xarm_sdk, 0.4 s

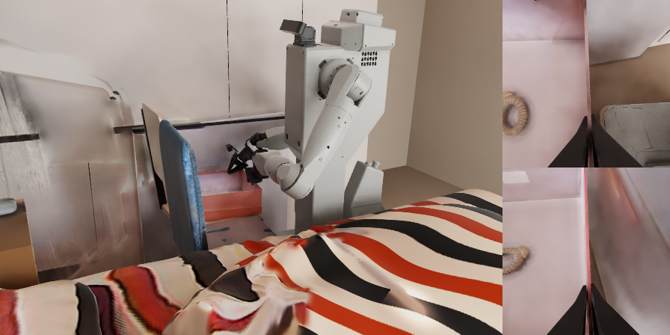R 294 -397 112, 70 -8 -71, -11 -99 1, 5. L 233 -228 105, 0 -61 -79, -100 2 -2, 4. Camera 962 1765 958, -32 -88 -34, -94 34 0
right.set_servo_cartesian([293.5, -396.7, 112.1, 179.5, -45.1, -5.9])
right.set_gripper_position(51)
left.set_servo_cartesian([232.7, -227.5, 104.9, -178.3, -37.5, -92.3])
left.set_gripper_position(33)

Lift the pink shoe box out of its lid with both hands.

right.set_servo_cartesian([292.9, -395.4, 151.8, 179.5, -45.1, -5.9])
right.set_gripper_position(0)
left.set_servo_cartesian([231.4, -227.1, 143.8, -178.3, -37.7, -92.3])
left.set_gripper_position(0)
